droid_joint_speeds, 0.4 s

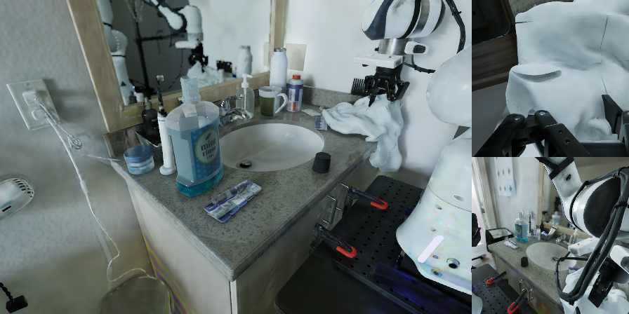R joints -38 -1 -18 -140 -2 139 54, 266 -399 90, -2 0 -100, 94 -34 -1, 56. Camera 52 532 371, 61 -62 -50, -72 -69 -3

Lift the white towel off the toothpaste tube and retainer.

[0.00, 0.00, 0.00, 0.01, 0.00, 0.00, 0.00, 0.82]
